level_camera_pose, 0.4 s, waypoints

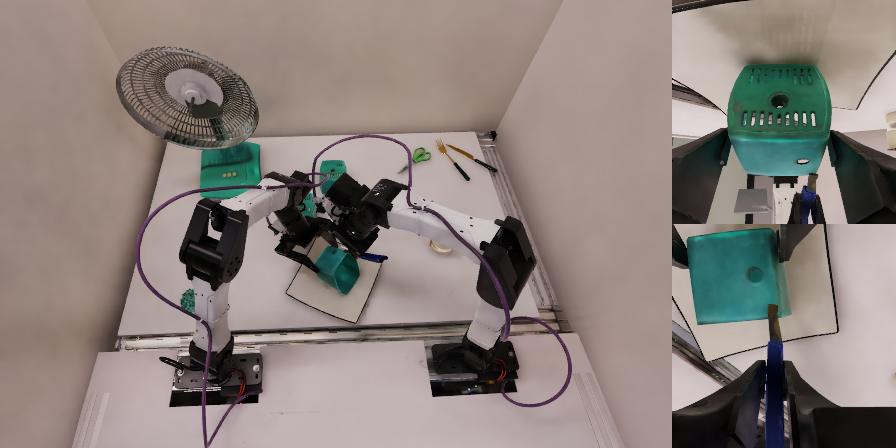R 50 815 453, -25 95 20, 61 -1 79, 13. L -34 882 474, 37 90 -23, 55 -1 84, 78. Camera 964, 0 84 55, 100 0 0
R513704363475595520561499579013 L492721368537590477555499584078

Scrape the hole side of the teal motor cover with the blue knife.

R512704364477595519561499579000 L492721368537590477555499583055
